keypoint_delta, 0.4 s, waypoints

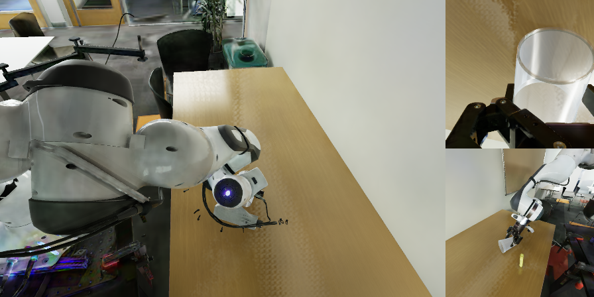R 92 748 546, 21 77 60, -94 0 34, 77. Camera 798, 1 70 71, 100 -1 0

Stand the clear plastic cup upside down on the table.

R495464491496502499504502497
